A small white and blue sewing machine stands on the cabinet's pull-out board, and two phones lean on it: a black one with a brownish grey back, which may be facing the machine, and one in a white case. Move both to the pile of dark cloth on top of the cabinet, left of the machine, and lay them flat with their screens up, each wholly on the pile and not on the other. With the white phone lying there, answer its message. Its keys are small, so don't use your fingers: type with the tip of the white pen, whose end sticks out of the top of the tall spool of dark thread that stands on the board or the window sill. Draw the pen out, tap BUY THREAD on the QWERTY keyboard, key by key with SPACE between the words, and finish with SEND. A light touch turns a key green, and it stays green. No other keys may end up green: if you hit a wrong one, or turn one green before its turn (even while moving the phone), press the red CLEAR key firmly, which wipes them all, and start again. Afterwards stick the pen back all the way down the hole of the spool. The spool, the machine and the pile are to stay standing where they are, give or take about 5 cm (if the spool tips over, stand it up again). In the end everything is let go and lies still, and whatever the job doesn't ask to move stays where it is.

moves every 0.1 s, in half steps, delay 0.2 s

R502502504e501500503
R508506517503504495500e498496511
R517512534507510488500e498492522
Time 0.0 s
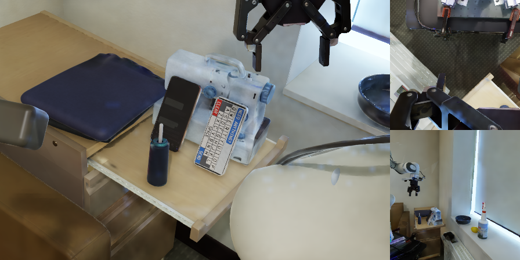C538 R544590399513596477401511488085e552504298

R523518550512514484500e495488535
R528522562515516483500e494486543
R532526574517518480500e493486552
R534532587521520478500e492484566
R530538596525518478500e493486573
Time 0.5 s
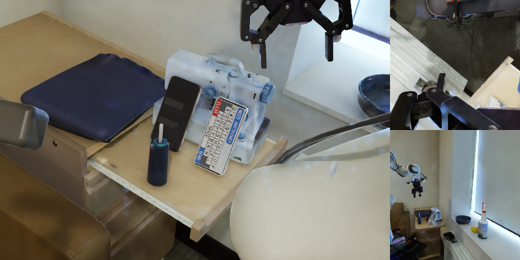C538 R550594410523596485403523501085e551502305

R529542598527518479500e493490573
R523546599529518483500e492492577
R513552604532514487500e491496584
R502558603532512489500e492500585
R493564595532510494500e491506586
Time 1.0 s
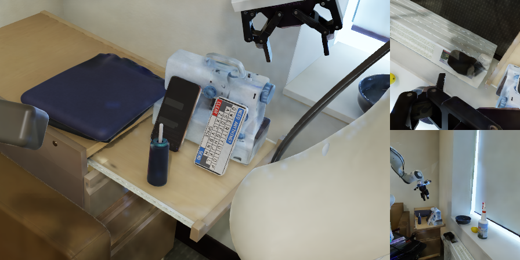C538 R557605435538592503410536526085e549499324

R480568589529508499500e493510587
R472574579528506503500e492516585
R462578568525504509500e493520583
R455582554522502514500e495522577
R451580541518502516500e496524571
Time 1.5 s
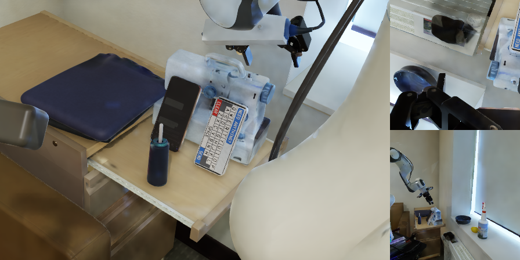C538 R552624458540588524414528542085e547502346

R449578530516500517500e497526566
R449574518510500518500e497526559
R453566508507502519500e497526550
R458556503506502518500e498522541
R466546498503500514500e499520532
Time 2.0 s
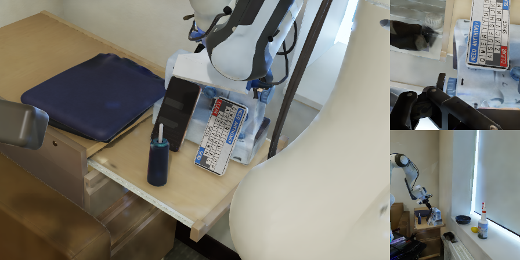C538 R540643466528589535412509546085e546508362

R478532498501500510500e500514523
R487516502501500506500e501508514
R494504501e500504504
hold
hold
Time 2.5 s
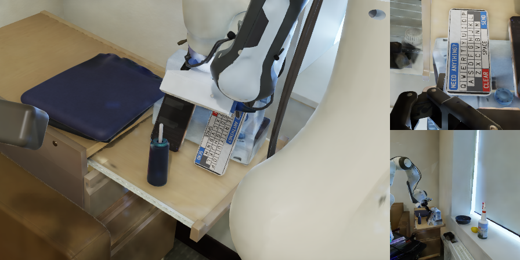C538 R532654465518591537412498547085e546512370

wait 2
R513526510504502498500
R526552519505504496500
R527560521505504496500
R518550525
R510540525
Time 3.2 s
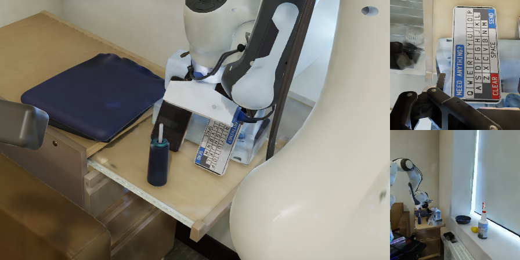C538 R535661467520590538413499549085e545516375

R508544521
R507540519
R503516511501500498460
R500502504501500498460
R499498502500500500460
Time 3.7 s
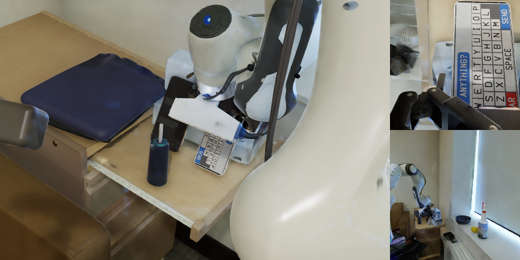C538 R538671472521590539413499549083e544524384

R500500500500500500460
R500500500500500500460
R500500500500500500460
R494474491
R489448484
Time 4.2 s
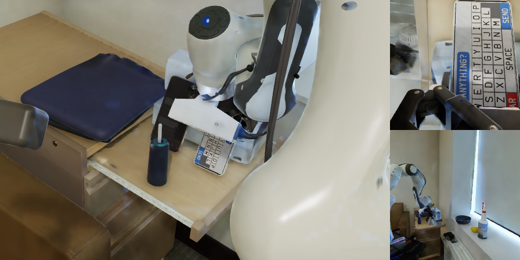C538 R538671472521590539413500549075e544523384

R476416478
R469406478
R464410482498502499490
R463414484498504499490
R458434493
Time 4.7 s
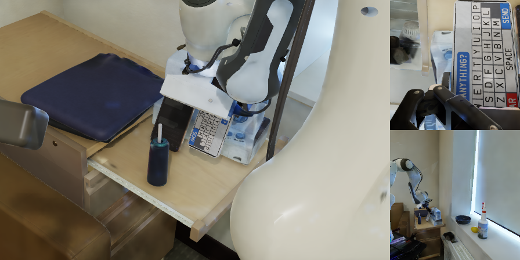C538 R532654469521589540413499549075e544514373

R453448499
R445472509500502500490
R438482516
R436488519501504498490
R437498522
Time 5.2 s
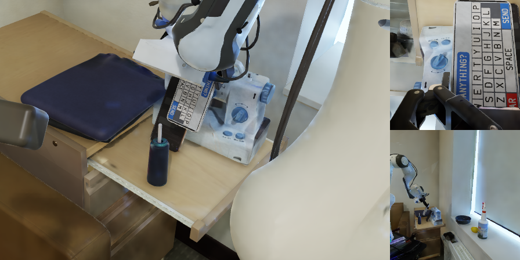C538 R519640469522589540414499550075e542509363

R437502527
R437508527
R437506527498502499490
R436504524
R436504524501504498490
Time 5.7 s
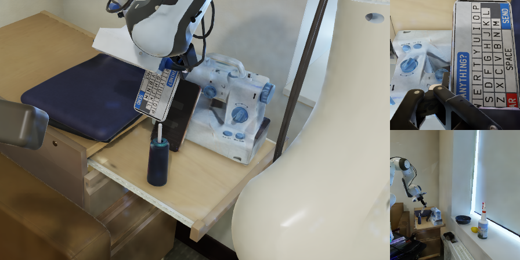C538 R502640475523589539414499552075e536513369

R437504527
R437506527
R437504527
R438506525498504499490
R435504526
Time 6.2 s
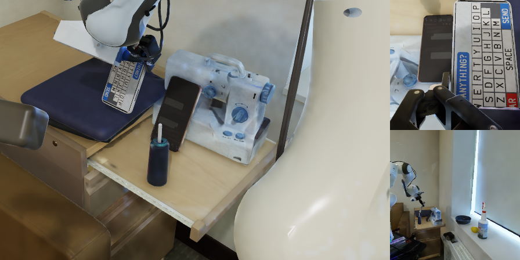C538 R485641481524589539415500553075e529520376

R434504527
R435504526
R438506525501502498490
R438504525
R462502516
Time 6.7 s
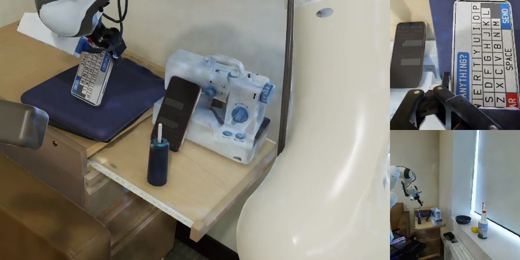C538 R468643487525589539416500554075e522529383

R471500513
R473500514
R464502513
R470504510498502499490
R480502509
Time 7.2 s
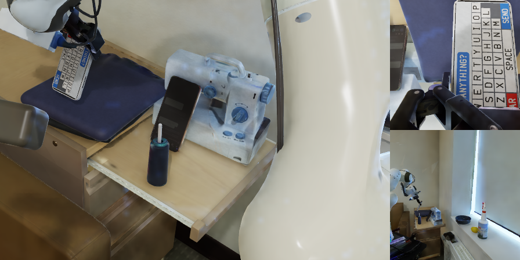C538 R458643491526588539416500555075e516537386

R483500508
R483500504
R486500503
R487500506
R487500506
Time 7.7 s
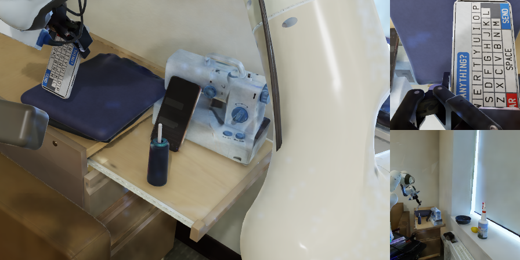C538 R453644493526588539417500555075e512542388

R488500504
R494500501
hold
hold
hold
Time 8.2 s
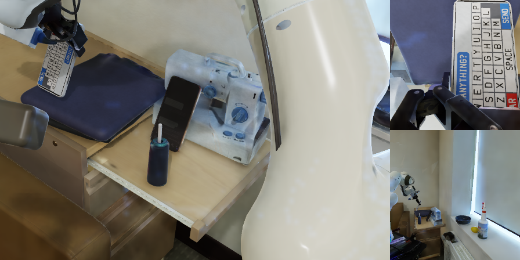C538 R450644494526588539417500555075e511545388

hold
R511518521501498498490
R521536541504494498490
R522542549506492499490
R521536546506496499490
R521534541507500497490
R524538545508500495490
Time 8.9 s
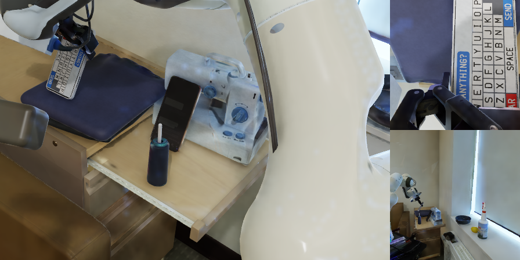C538 R455650502526587542415500552075e511551391

R522550544508500495490
R519552538508500495490
R517550534508500495490
R512544526507500497490
R509538520
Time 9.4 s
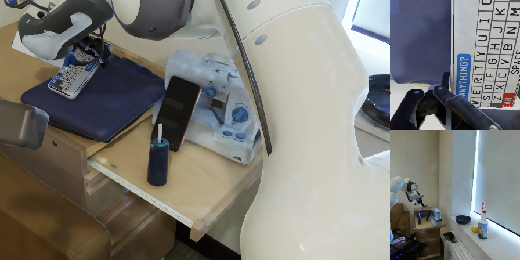C538 R461662512529584546415501553075e510562395

R503526511
R501516506
R499504502
hold
R499500502503500499514
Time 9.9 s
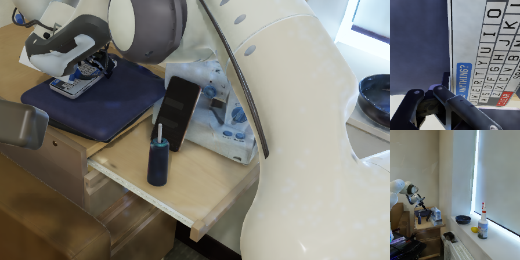C538 R463669515530583547415501553075e510570396

R499498502503500499510
R495474490502500501510
R494448475
R520448460
R546468453497498501500
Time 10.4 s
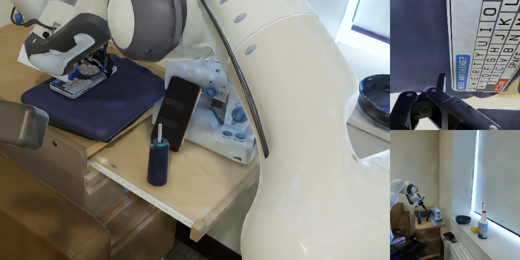C538 R462666514530582549415500552085e510567396

R555490456
R555490461500498504500
R554488458
R556494455498498503500
R560494460
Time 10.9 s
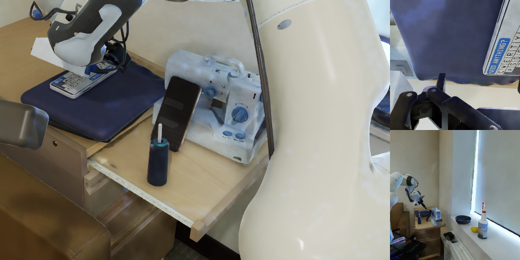C538 R473658504529583548414500552085e517546392

R559492459498498503500
R557490458
R555490456499498502500
R559492459499496502500
R559494459498498503500
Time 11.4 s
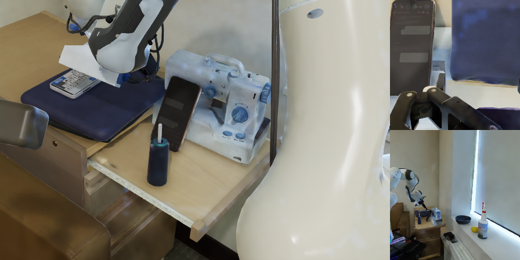C538 R488656494526584547414499551085e524532387

R556492459498498503500
R545490465
R537494471
R531496477499500502500
R523498481
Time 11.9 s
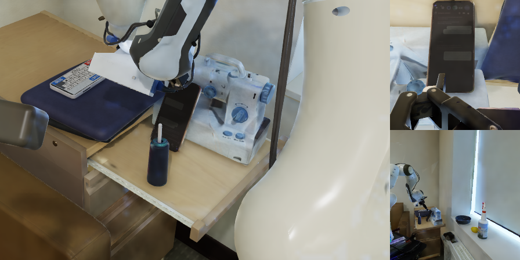C538 R502654484524586546413498549085e531523381

R514498490
R511498490
R511498490
R515498488499498502500
R514498490
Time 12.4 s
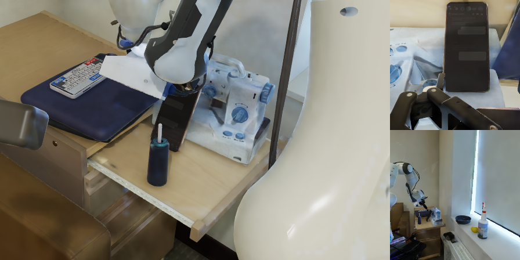C538 R506653481523586545413498549085e533520379

R514498490
R512498488
R509498489
R506500494
hold
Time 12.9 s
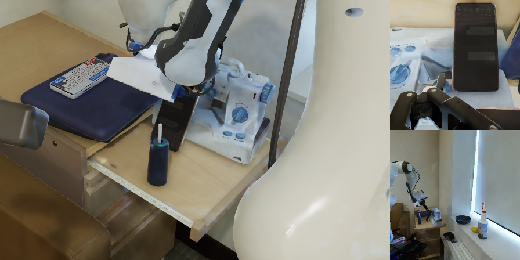C538 R509653479522586545413497548085e535519377

hold
hold
R503526514
R507550528
R508558533498500499500
R507548530
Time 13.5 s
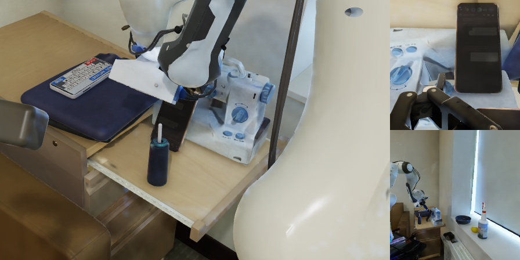C538 R511656480522586545413497548085e535520378

R508538526
R510538522
R509536520
R503516511500500500460
R500504504500500500460
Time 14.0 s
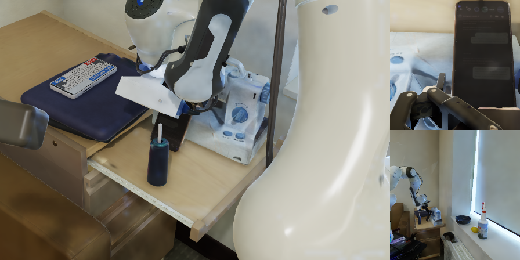C538 R513668487523587544413498548085e533530387

R498500499500500500460
R500500500500500500460
R500500500500500500460
R500500500500500500460
R495476492
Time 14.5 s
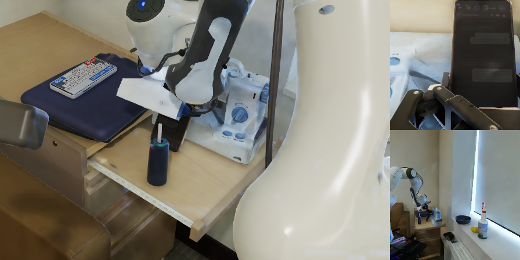C538 R513669488523587544412498548076e533531388

R492450483
R491416480
R495402481498502499490
R485412486
R473426486496502500490
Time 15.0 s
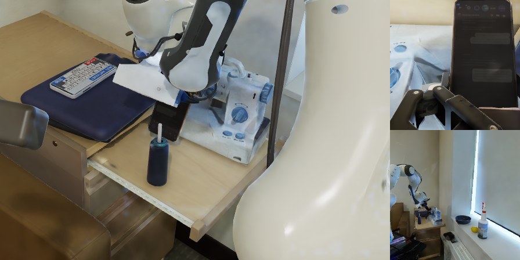C538 R511657485523586545413498549076e534524383

R451456488
R439474493496502500490
R437486496
R437492499497502501490
R437498499498502499490
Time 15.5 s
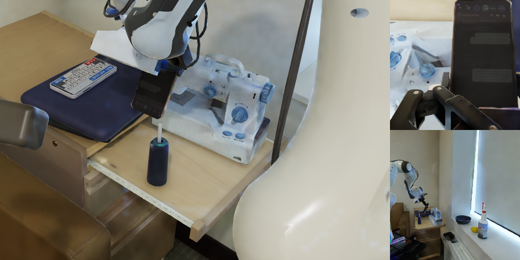C538 R500643482523587543413499550076e534517375

R436504498
R436502498498504499490
R446498500
R457500502
R462502500
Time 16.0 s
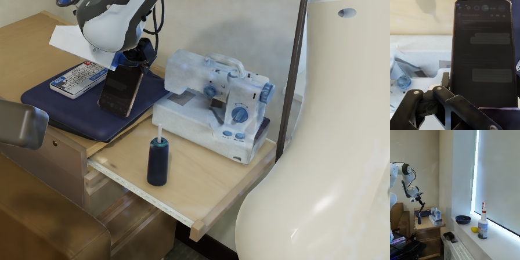C538 R483643481524588541414500552076e528521377

R472502499
R478498501
R483500501
R483500501497502501490
R484500499
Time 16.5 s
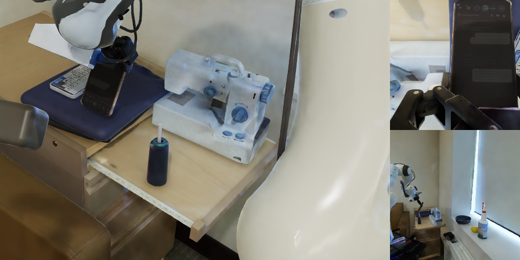C538 R475643481525588541414500552076e524523378

R486498501
R486500501
R486500501
R490500501
hold
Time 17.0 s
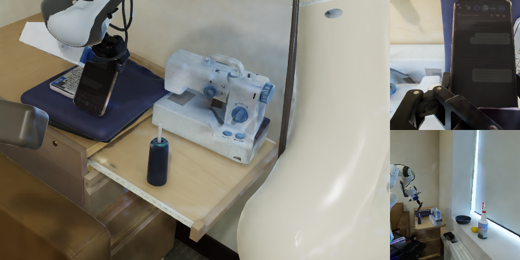C538 R472643481524588540415500552076e523525379

hold
hold
R509516515
R519534530
R527542547
R529536556503498499490
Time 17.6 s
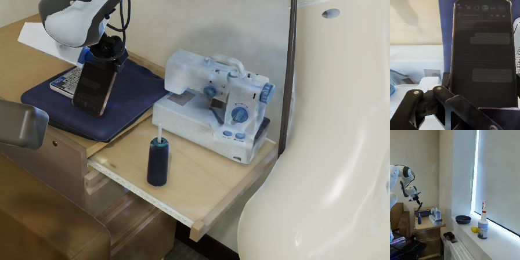C538 R472645482525589539415501553076e523526380

R524526545
R523536542504500498490
R526546542
R522544540
R519546533501498498490
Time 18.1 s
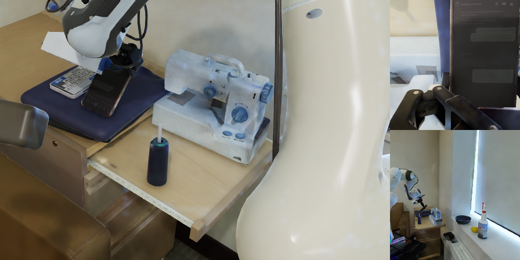C538 R479654494525588541415500553076e523535388

R516546527
R512548522
R510544518503500499490
R504524509
R502512504
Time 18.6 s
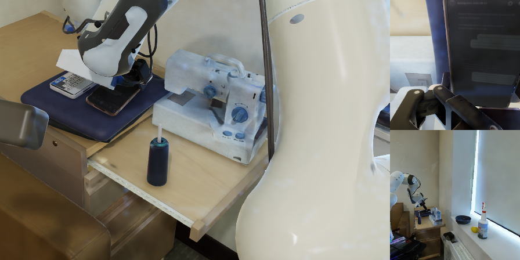C538 R483667501526587541415500552075e522545394

hold
hold
R499502502501500498514
R499502502501500498510
R495476490500498500510
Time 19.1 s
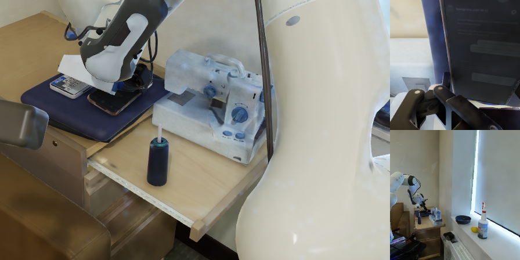C538 R484669502526587542415500552075e522546394

R492448479500496500505
R500436458497490501500
R510448445496484500500
R522468438493478500500
R527470437493476500500
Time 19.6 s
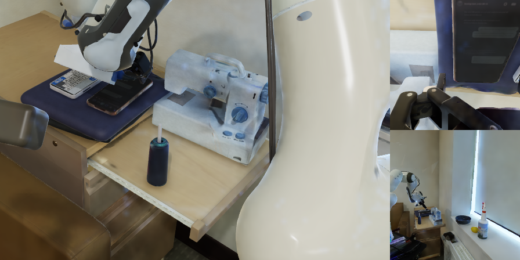C538 R483660497524587543412501548084e523538390

R524468438492476502500
R523470436493476503500
R523474436494474501500
R525478433493474500500
R524478435493474500500
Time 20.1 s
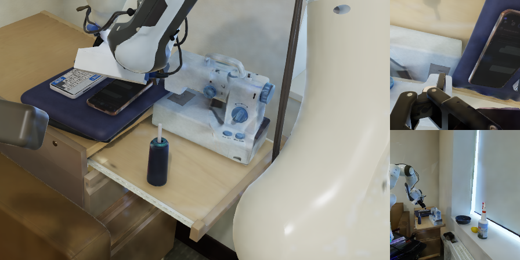C538 R489652482514590542404502527084e532523381

R526480436493474500500
R525484433494474501500
R526486431492474502500
R526486431492472502500
R527490434493472500500
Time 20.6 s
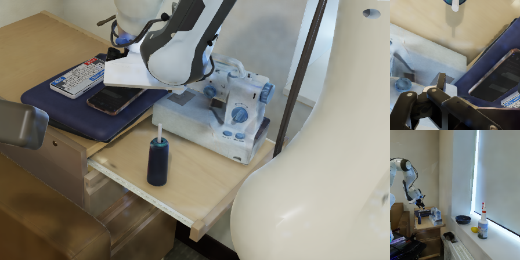C538 R495647466503592540400502502084e539513370

R522494441494476501500
R515498457496486500500
R511496467496488500500
R510496469496486500500
R513496471497488501500
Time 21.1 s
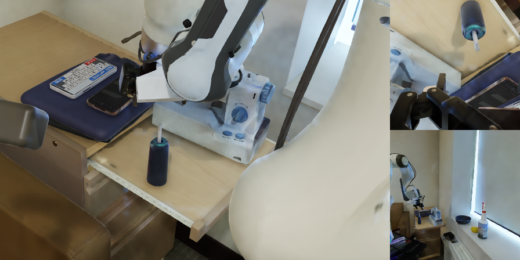C538 R500646452495594535402501482084e544507361

R511498474497492501500
R504500479498494499500
R506498483498494499500
R508498484500494500500
R508500484497492501500
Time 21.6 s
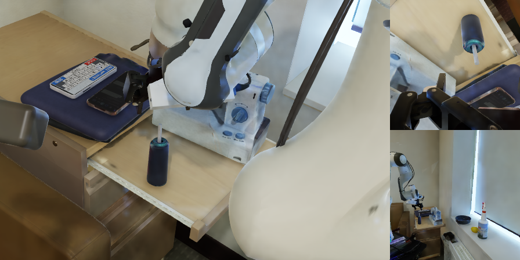C538 R503645447492594532404501474084e545505357

R506500483497492501500
R503498488
R501498491
R501500494
hold
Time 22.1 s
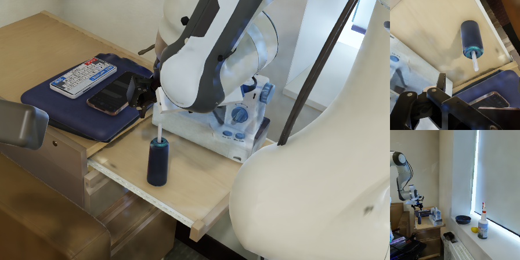C538 R504645444489595531405499469084e546505355

hold
hold
hold
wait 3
R497528508501500498460
R495556516501500498460
